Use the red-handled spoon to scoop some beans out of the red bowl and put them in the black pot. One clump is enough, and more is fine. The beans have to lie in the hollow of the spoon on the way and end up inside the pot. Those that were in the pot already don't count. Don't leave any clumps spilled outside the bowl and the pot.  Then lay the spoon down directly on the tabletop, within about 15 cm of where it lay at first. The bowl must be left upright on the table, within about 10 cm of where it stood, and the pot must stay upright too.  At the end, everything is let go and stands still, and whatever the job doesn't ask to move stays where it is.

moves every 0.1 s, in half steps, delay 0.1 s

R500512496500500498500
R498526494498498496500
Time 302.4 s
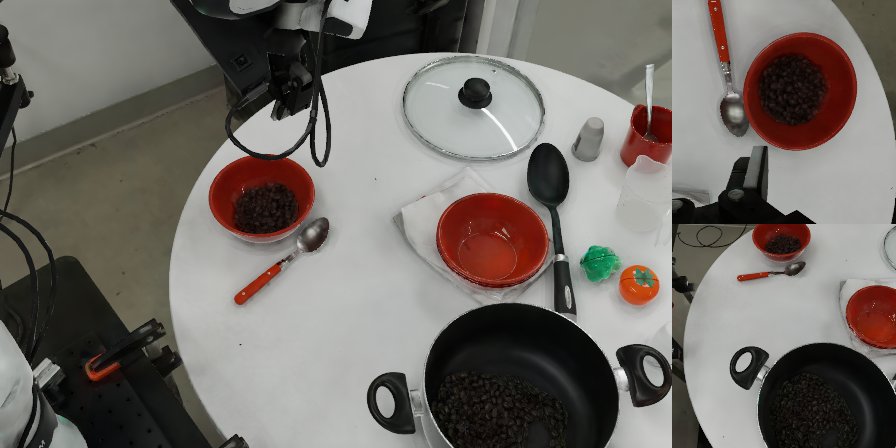C554 R468679431476595517443471577087e408568340

R495554486496496492491
R495578480493494490491
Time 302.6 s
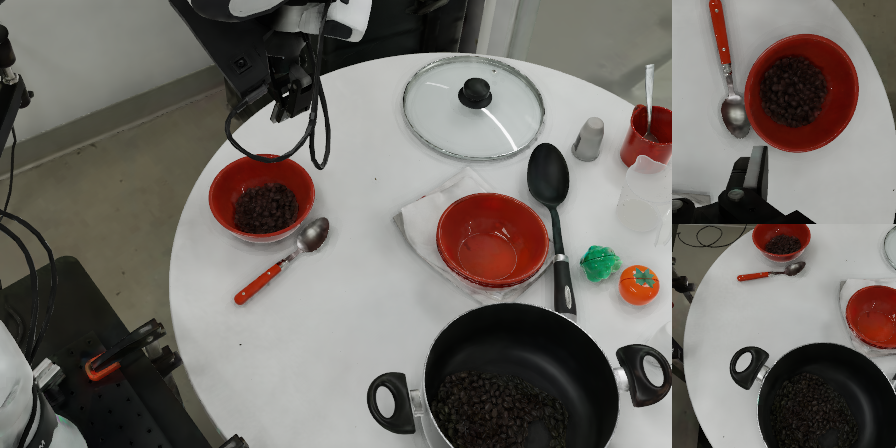C554 R468681431476596517443472577086e408568341

R495578480493494488493
R495584478493492486492
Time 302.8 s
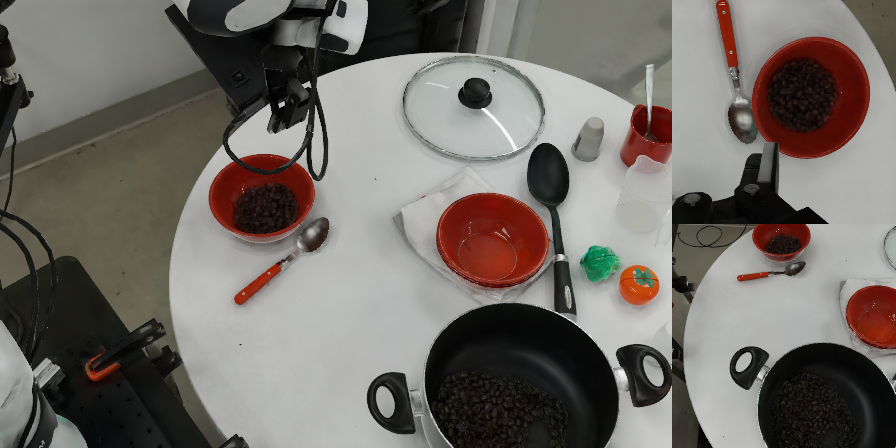C554 R468686429477596516442474577078e409568342

R495586476493490486492
R495588476493490486494
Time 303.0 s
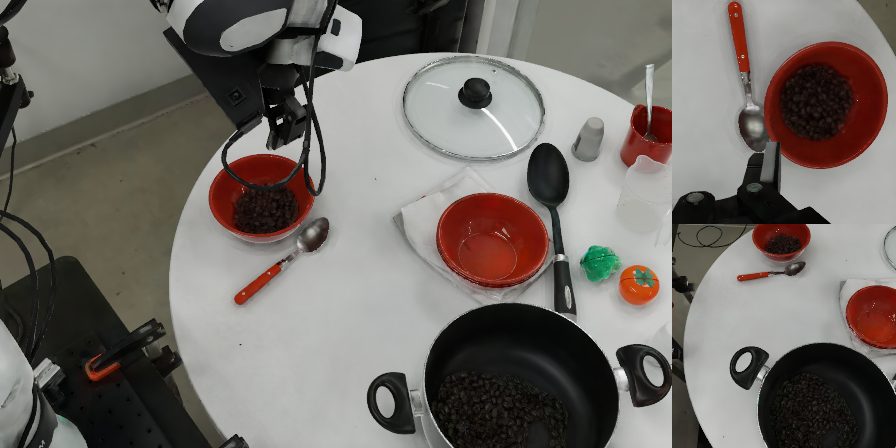C554 R467694428480597513440477577070e411568344

R495592474493490484492
R495594474493490484492
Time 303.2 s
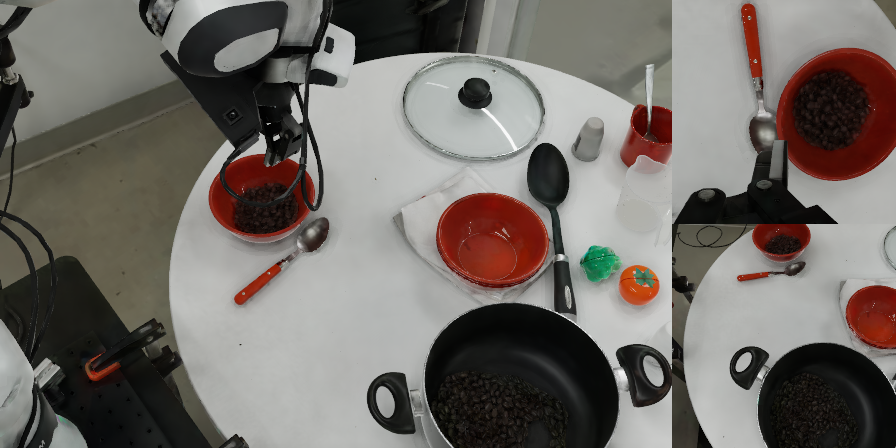C554 R467699426482598512439480577069e412568346

R495592474493490484494
R495594476493490486493
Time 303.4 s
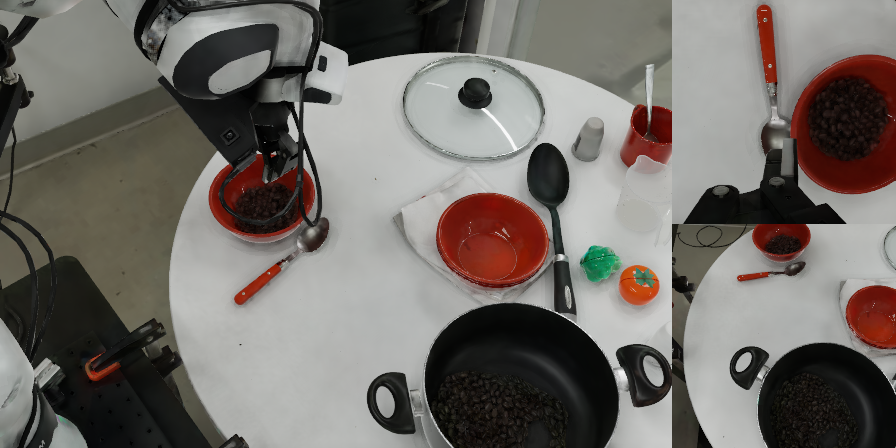C554 R466707424486599509437484576062e415569349

R495594476493490486493
R495592478493492486495
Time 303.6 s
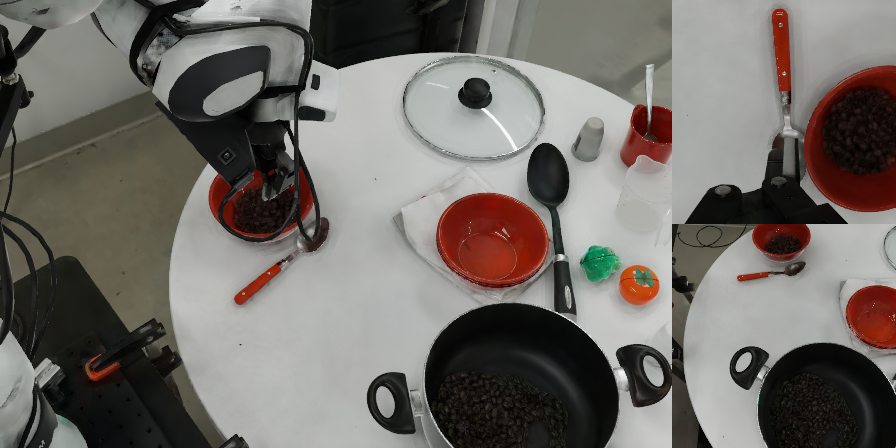C554 R466714422489599507434487574055e417570352

R495594482493492486500
R493596484493494488500
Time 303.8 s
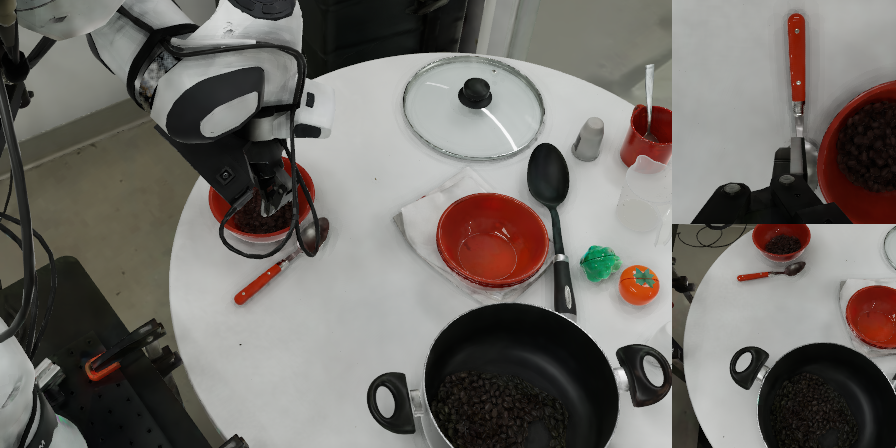C554 R465719421491599506433490573055e419571355

R493594488493496488500
R496566492496498492500
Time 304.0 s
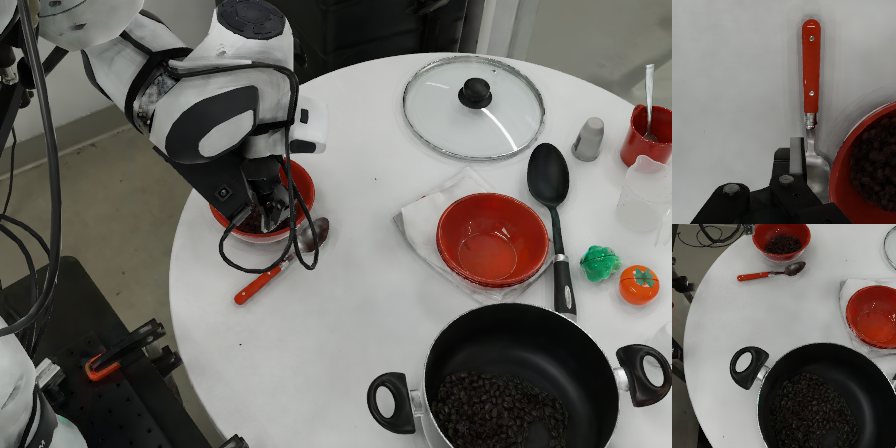C554 R465726419493600504431493572055e423573359

R498558494498498492500
R504550496498498492500
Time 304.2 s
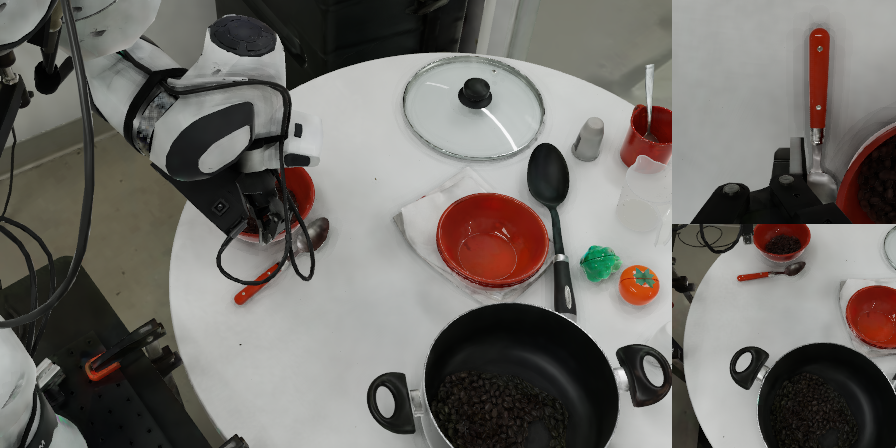C554 R464732418495600502430495572055e426575363

R506546494498500492500
R504544494498500494500
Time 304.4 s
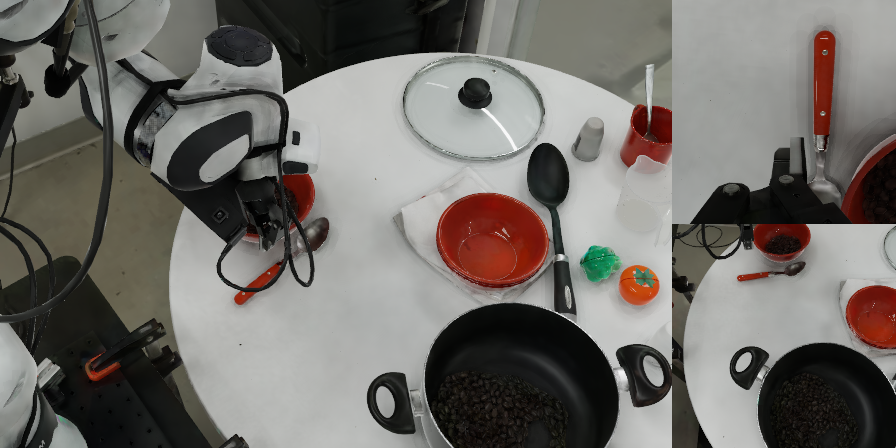C554 R464736418496600502430496571055e428577366

R504538496
R504532498498500494500
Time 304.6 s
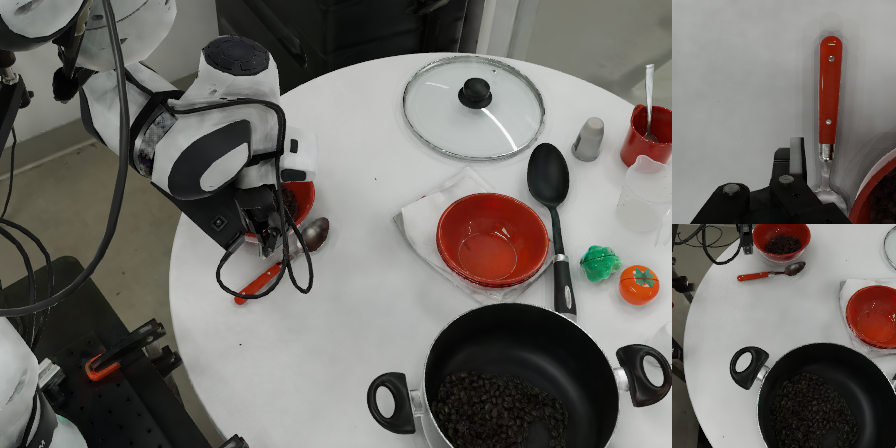C554 R463739417497600501430497571055e429578368

R506526500
R506522502
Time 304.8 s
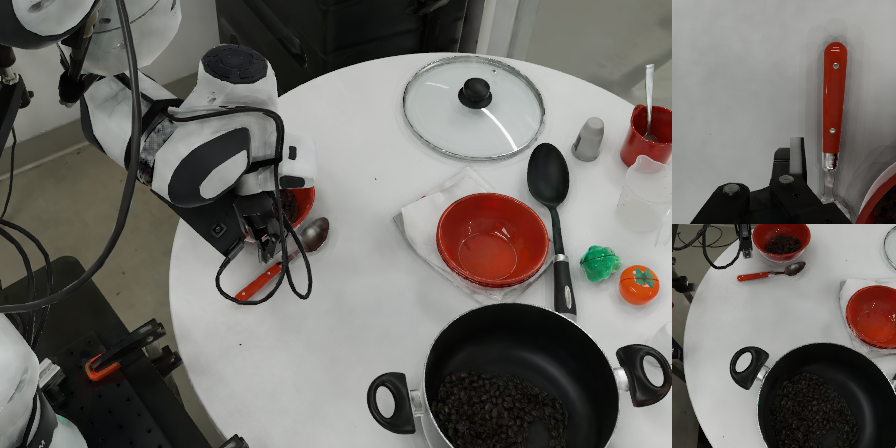C554 R463741417497600500429498571055e430580370

R506520504
R508520504500500496500
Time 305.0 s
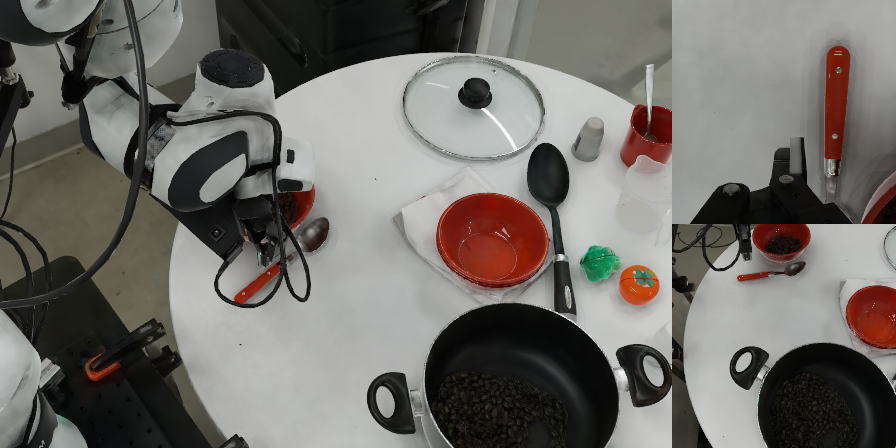C554 R463742416498600500429498571055e430581371

R510518503
R510512503
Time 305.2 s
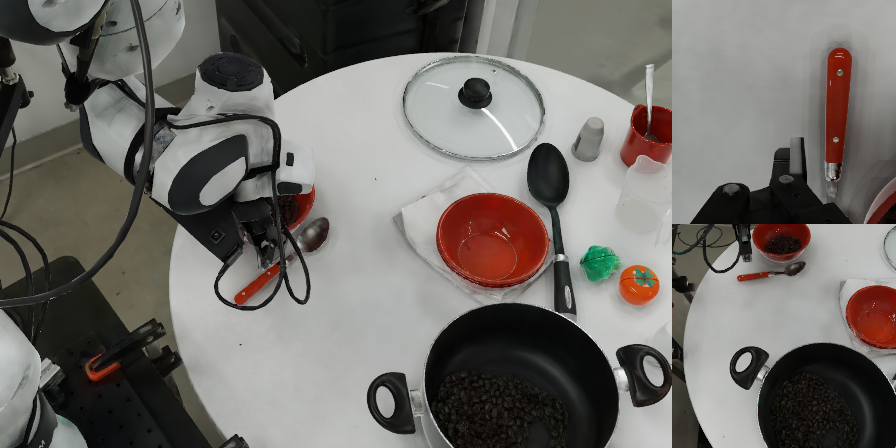C554 R463744416498600500429499571055e431582373

R508508506
R508504506
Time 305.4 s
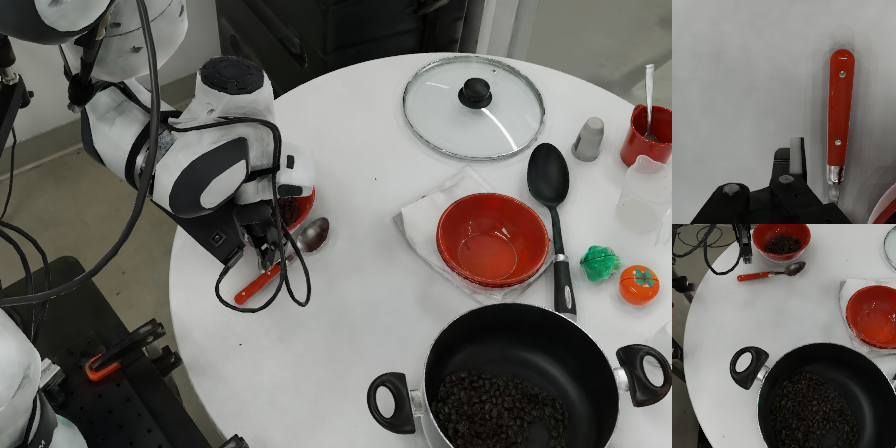C554 R463745416498600500429499571055e432582373

R508502506
R508500506
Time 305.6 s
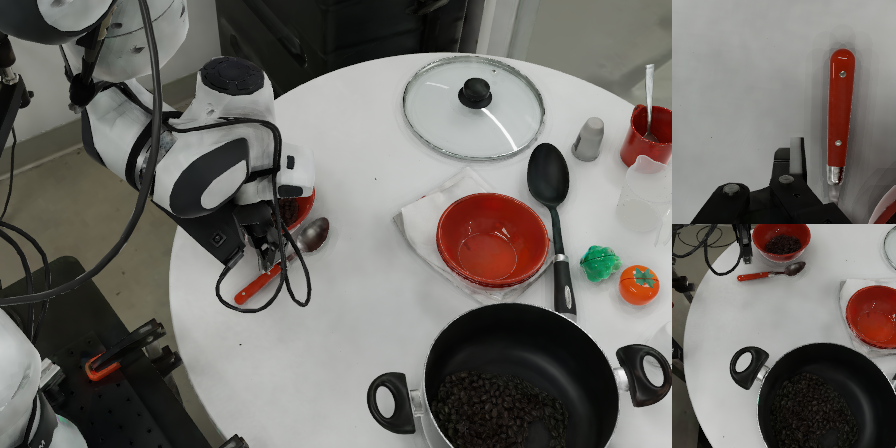C554 R463745416498600500429499571055e432582374

R508500504
R506500504
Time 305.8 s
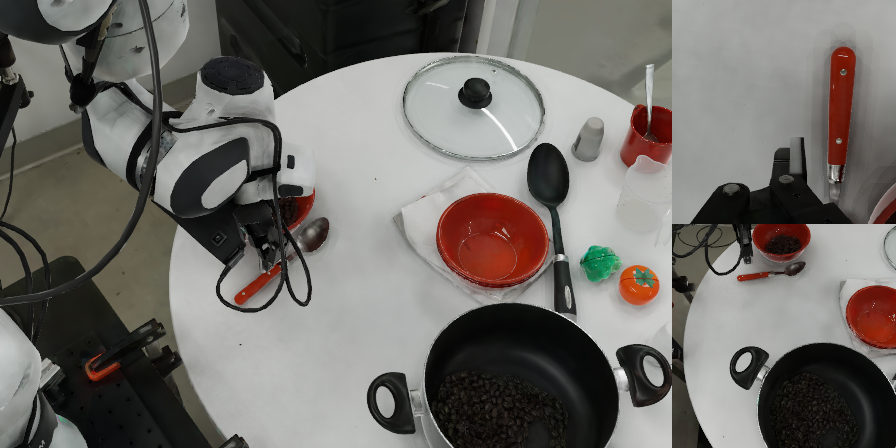C554 R464745417499600500429499571055e432582374

R504502502
hold
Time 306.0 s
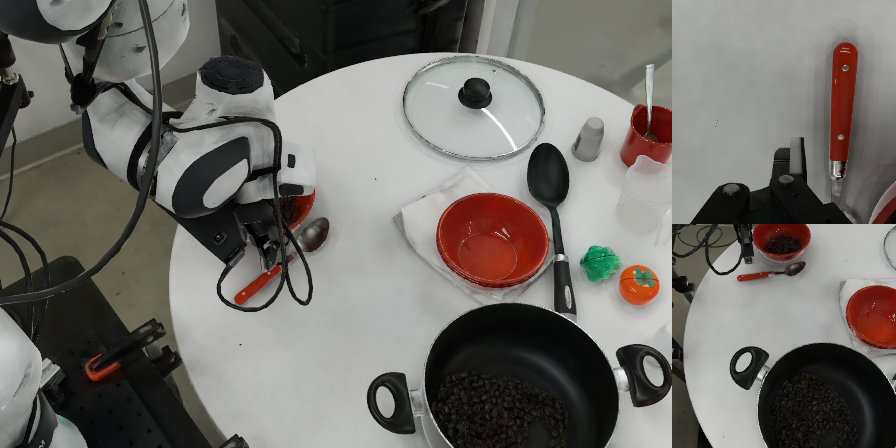C554 R464745417499600500429499571055e432582374

hold
hold
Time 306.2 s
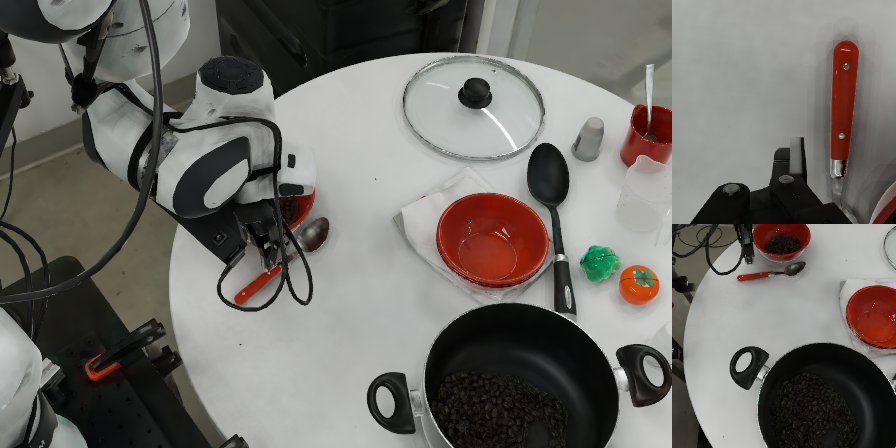C554 R464745417499600500429500571055e432583374

hold
hold
R496512500500500500490
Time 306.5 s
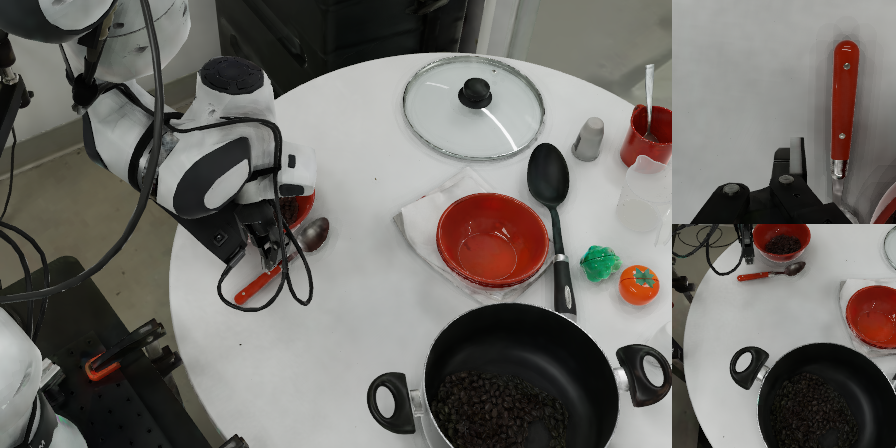C554 R464745417499600500429500571055e432583374

R492526500500500500490
R488552501500500500482
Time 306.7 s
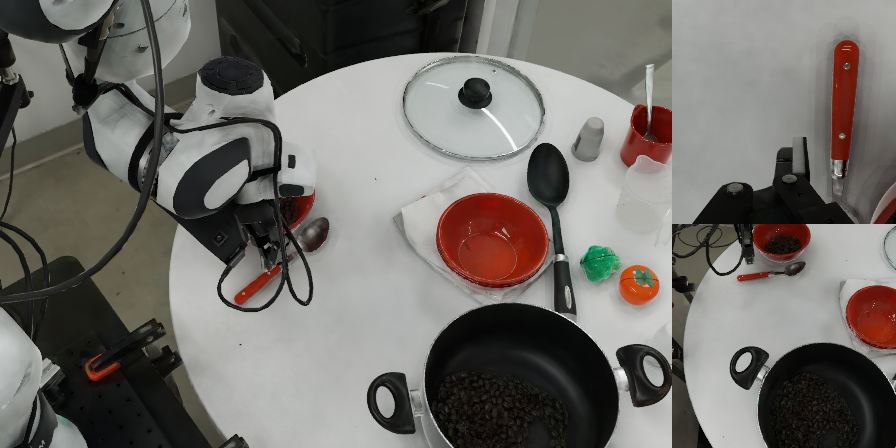C554 R464746417500600500429500571045e432583375

R488570501500500500490
R490564503500500500491
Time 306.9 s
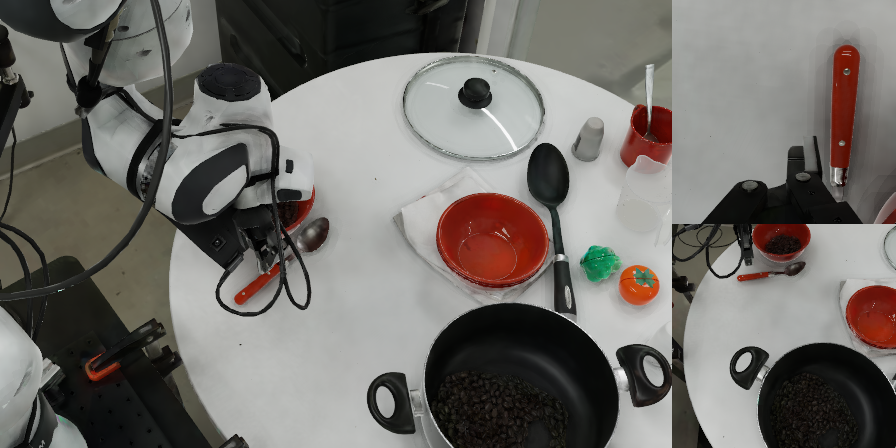C554 R463748417500600500429500571039e433585377

R494562502
R496554506
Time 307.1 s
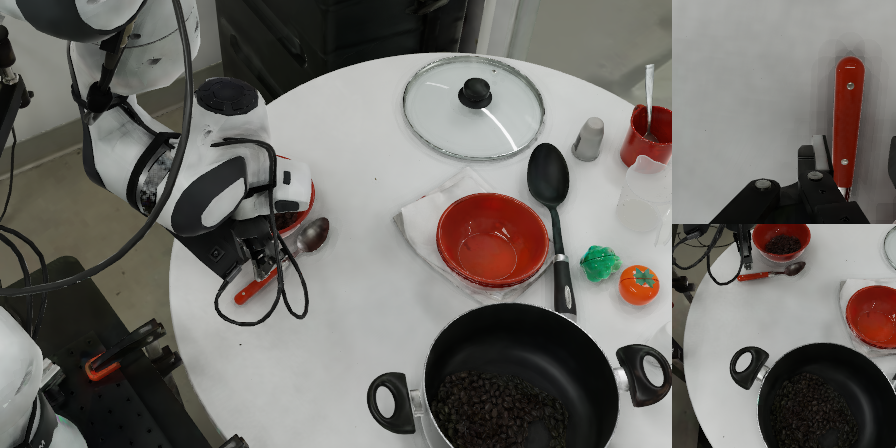C554 R463753416500600500429500571035e435588380

R498546506
R496536506
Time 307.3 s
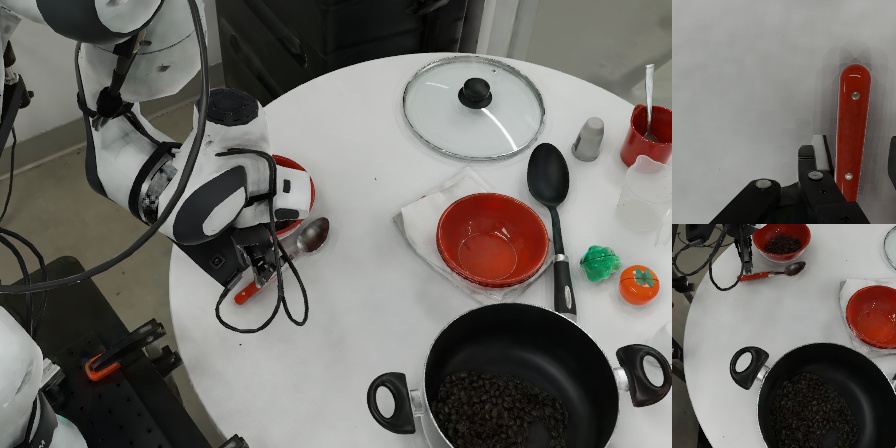C554 R463757416500600500429500570034e437591383

R496530506
R496526506
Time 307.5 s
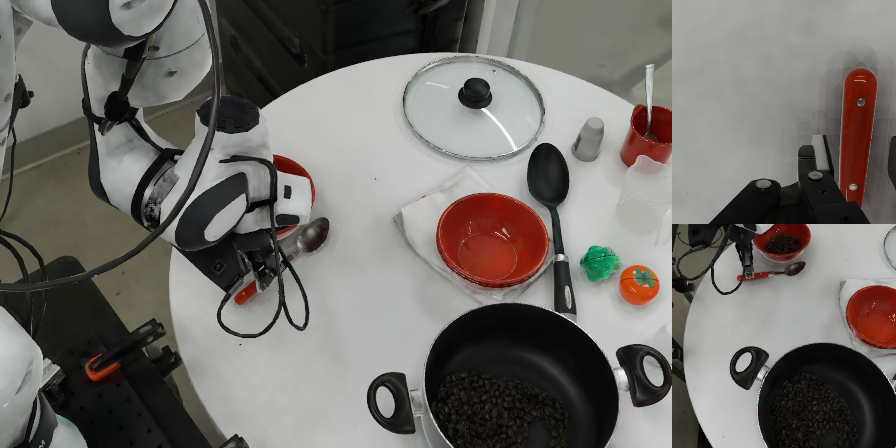C554 R463761416500600500429501570034e439594385

R496522506
R494522506
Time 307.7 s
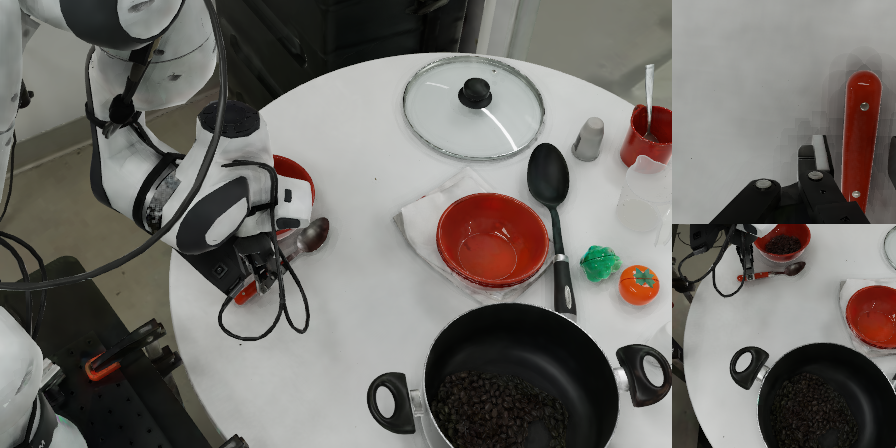C554 R463762416501600500429501570034e439596386

R494522506
R494516506
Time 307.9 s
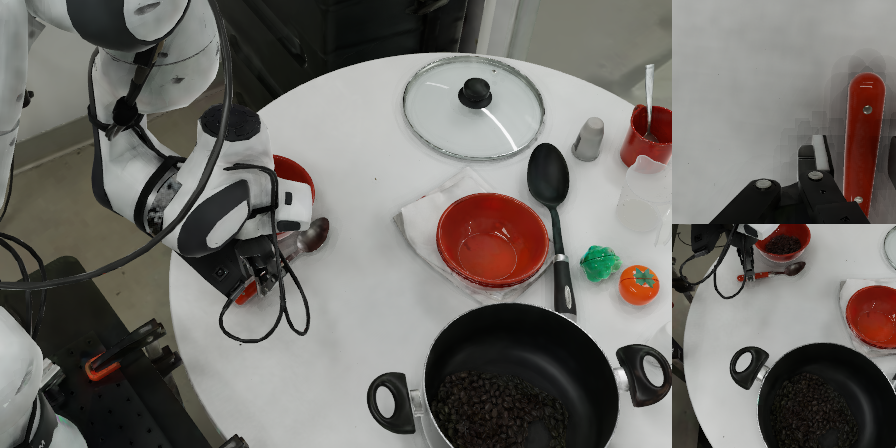C554 R463764416501600500429501570034e440597387

R494512506
R494510506
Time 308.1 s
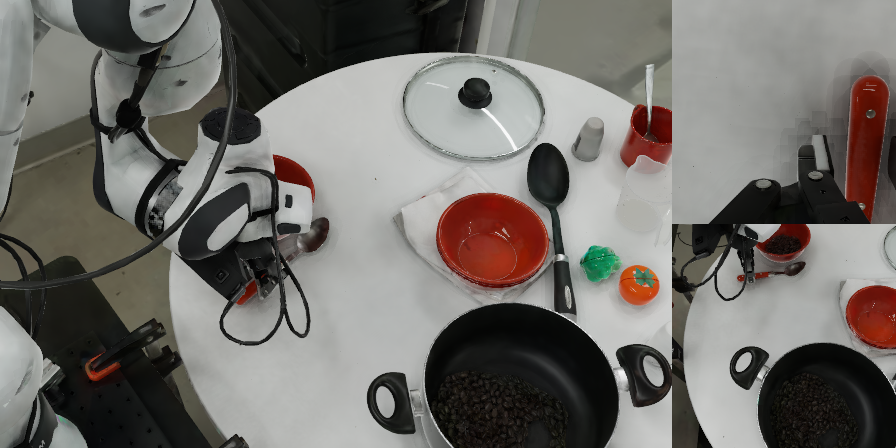C554 R463765416501600499429501570034e440598388

R494506506
R492504504
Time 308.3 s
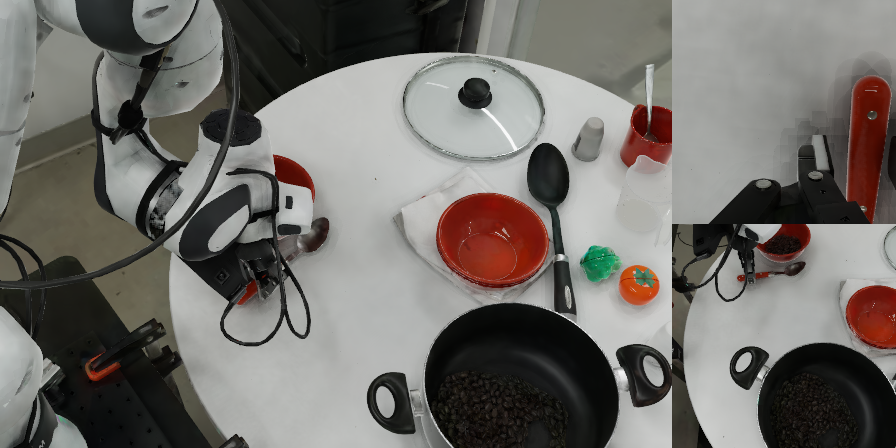C554 R463765416501600499429501570034e441599388

R492502504
R492500504
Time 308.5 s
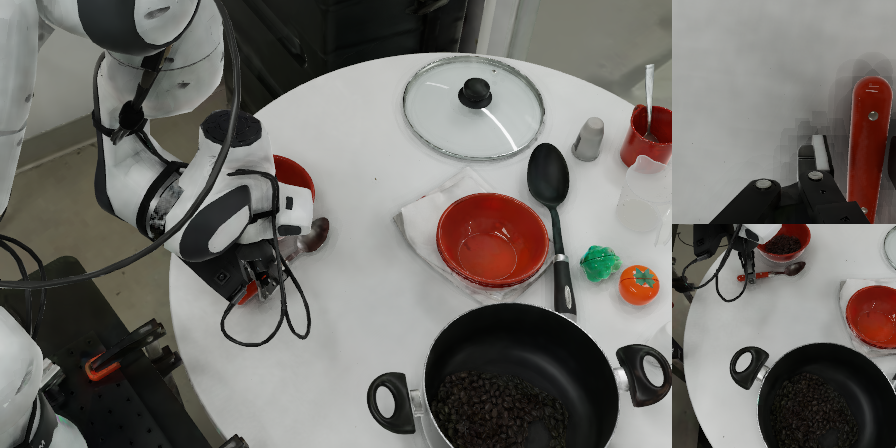C554 R463766416501600499429501570034e441599389

R492500504
R492500506
R494500504
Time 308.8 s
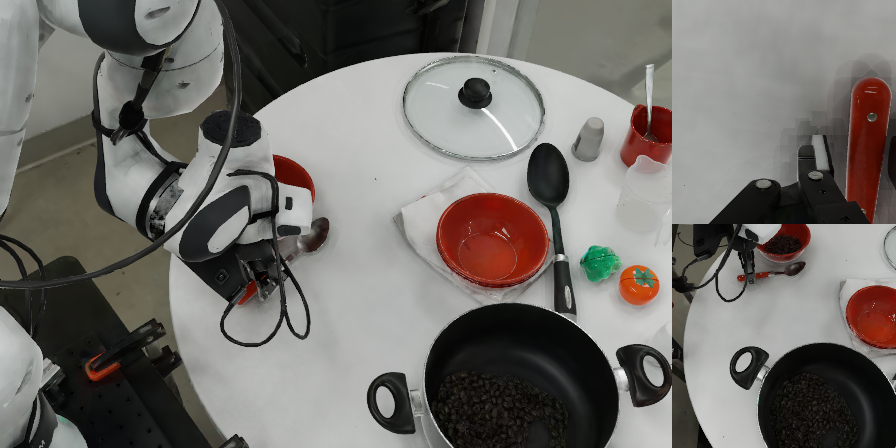C554 R463766417500600500429501570034e441599389

hold
hold
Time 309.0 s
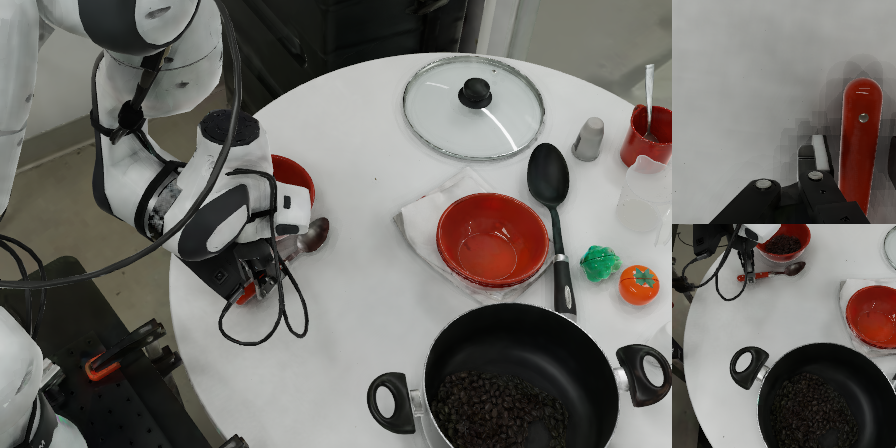C554 R462766417500600500429500570034e441599389

hold
hold
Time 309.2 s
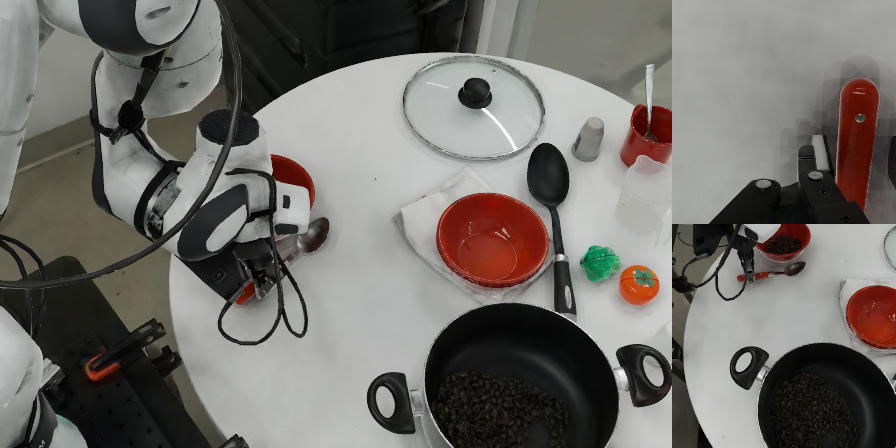C554 R462766417500600500429500570034e441599389

hold
hold
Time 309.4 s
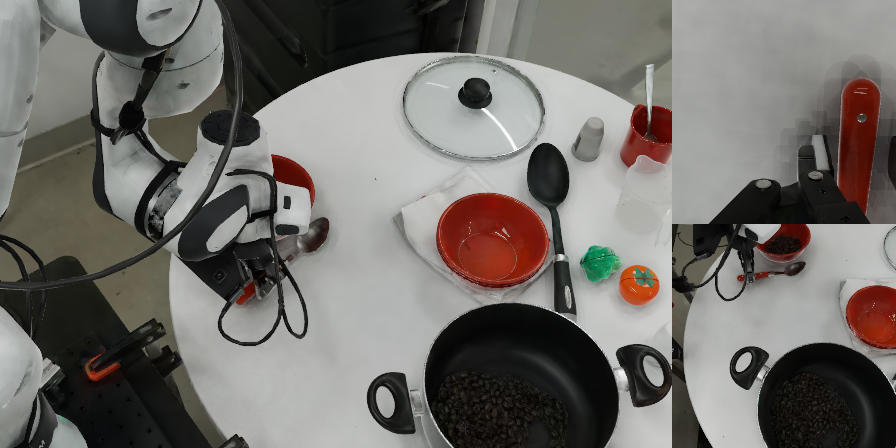C554 R462766417500600500429500571034e441599388

hold
hold
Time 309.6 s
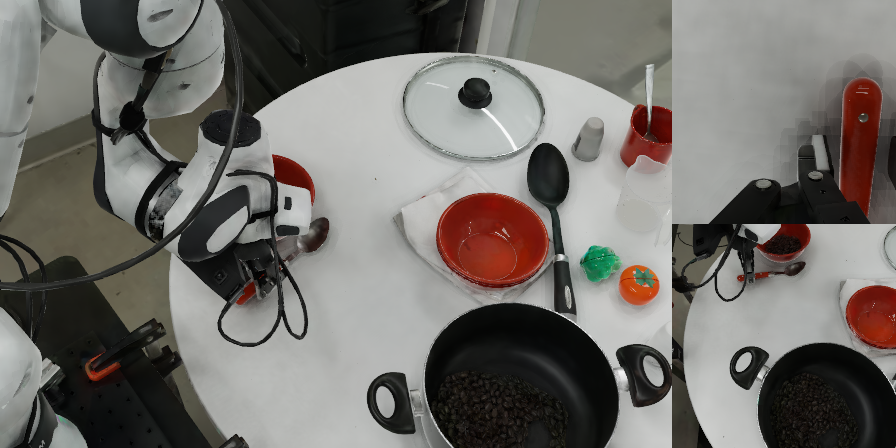C554 R462766417500600500430500571034e441599388

hold
hold
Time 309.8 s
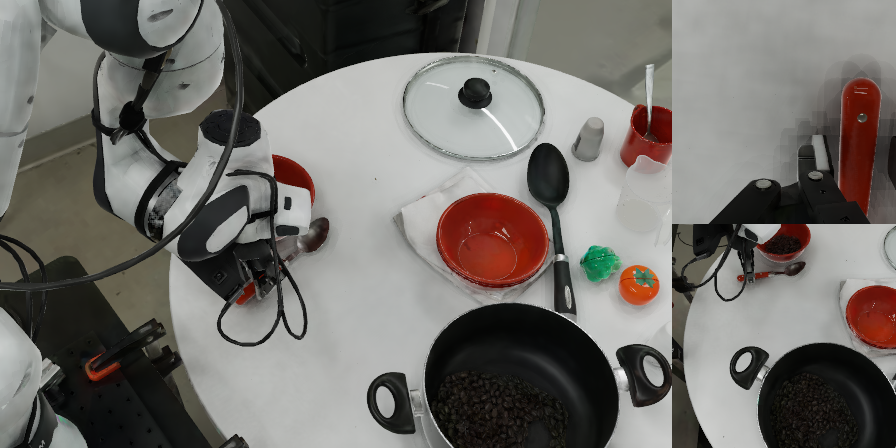C554 R462766417500600500430500571034e441599388

hold
R500500500500498500465
R500500500500498500465
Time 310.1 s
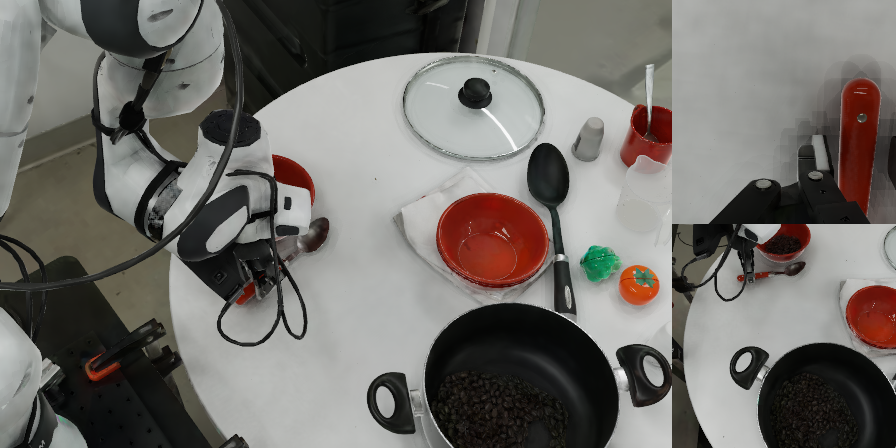C554 R462766417500600500430500571033e441599388

R500500500500500500468
R500500500500500500478
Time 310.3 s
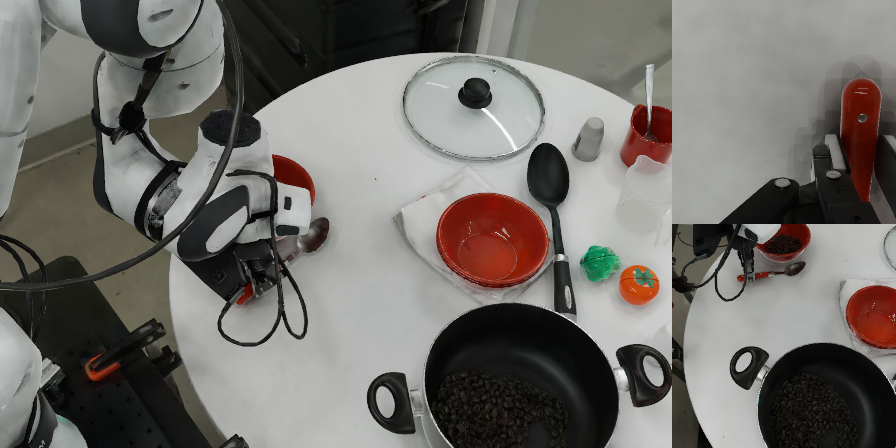C554 R462766417500600500430500571015e441599388

R500500500500500500484
R500500500500500500484
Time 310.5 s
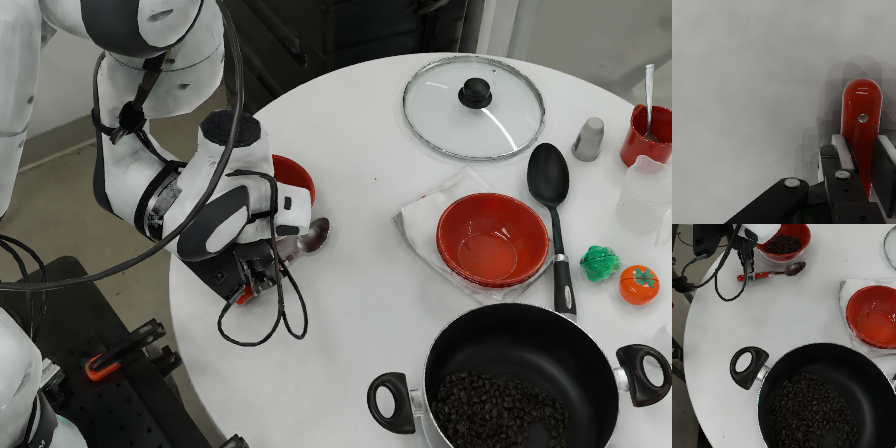C554 R462766417500600500430500571015e441599388

R500500500500500500484
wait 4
R500496500500504500490
R500494500500510500490
R500486500500522500490
R500480500500532500490
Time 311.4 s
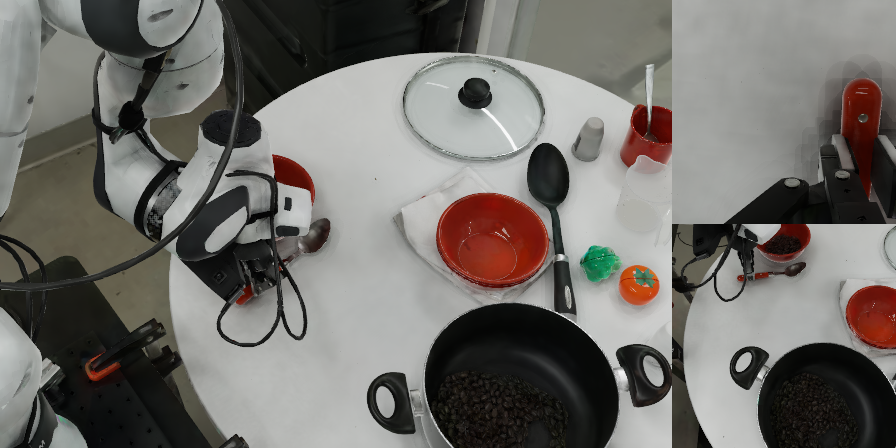C554 R462766417500600500432500573015e441599388

R498460502498538502490
R496440504498540504490
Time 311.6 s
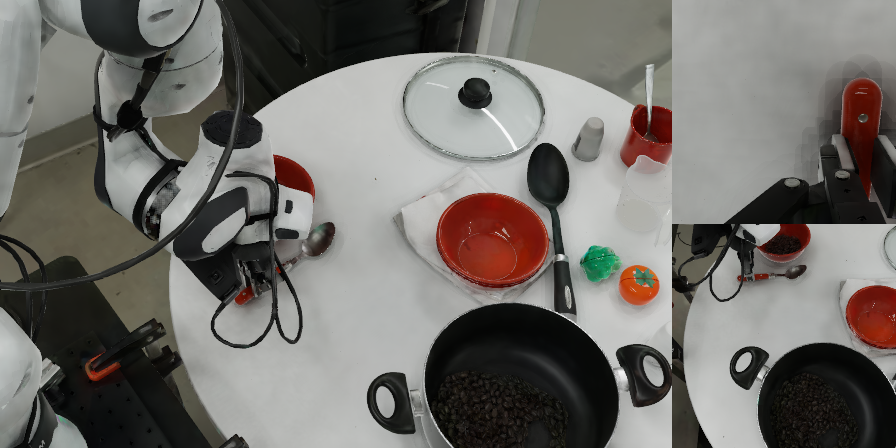C554 R463766417500600500438500579015e441599388

R489404511497540514490
R483376515495538524490
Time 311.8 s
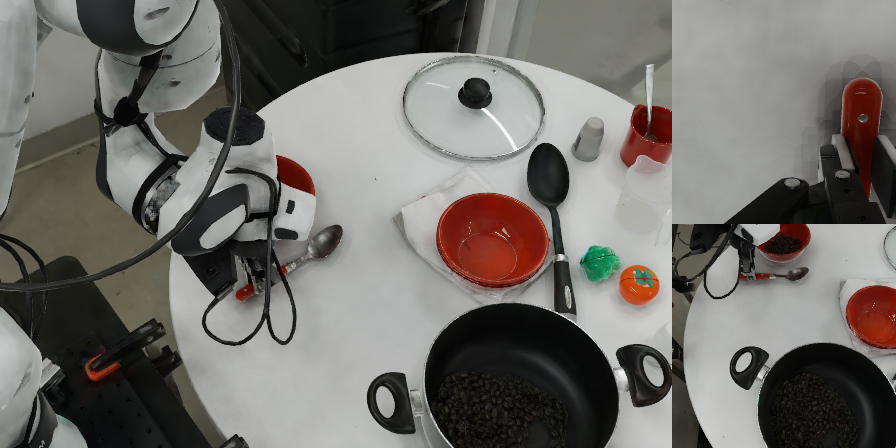C554 R463763418499600500446499584015e440596386

R478360529496536534490
R478356539496536540490
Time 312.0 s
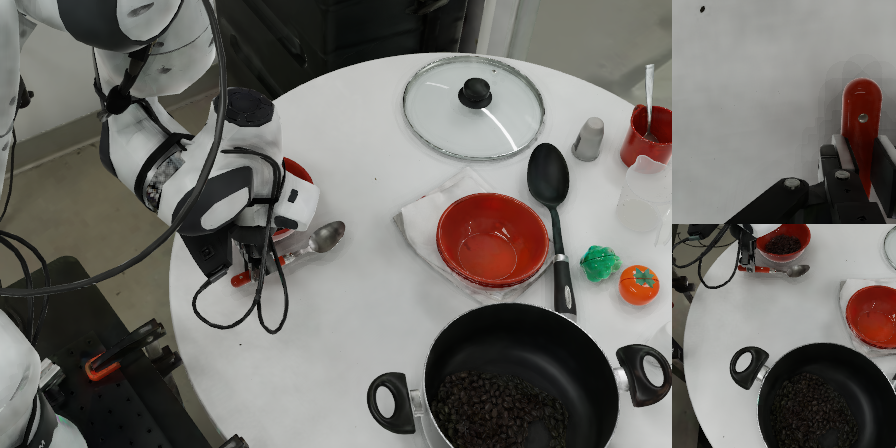C554 R462757419493600500451497587015e439592382

R473374558496536542490
R468394572496536544490
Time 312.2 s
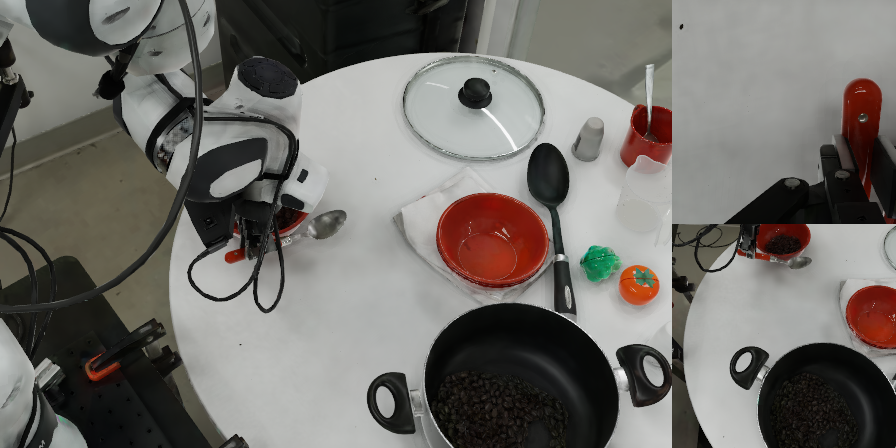C554 R461748423483599501459492591015e437586376

R462416580494534542490
R462432582494532542490
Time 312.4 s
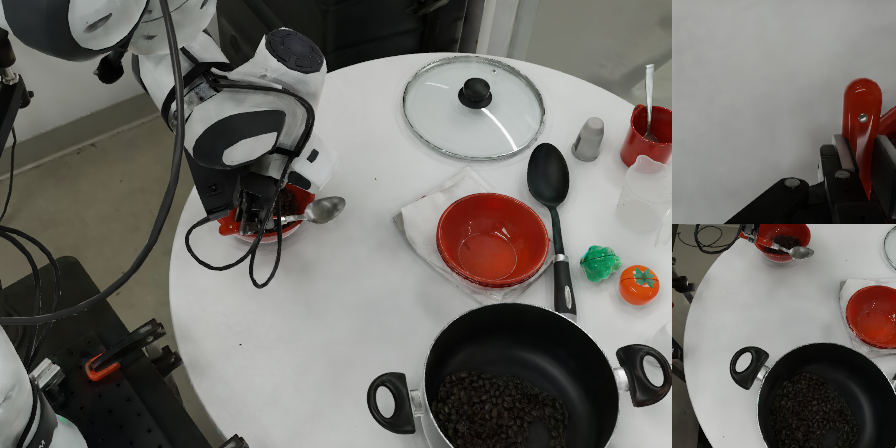C554 R458739430470595503470487595015e436583372

R469450564494526532490
R474456566492528534490
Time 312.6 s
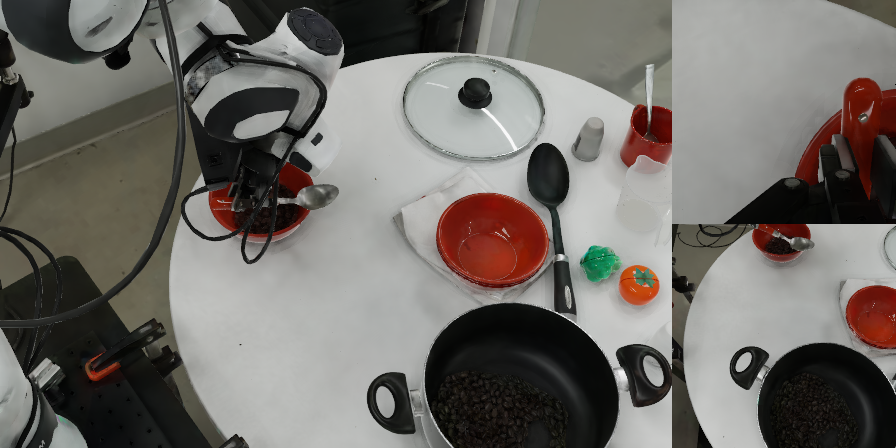C554 R456735435464593505476485596015e436583371

R472462568490530539490
R477474553492524533490
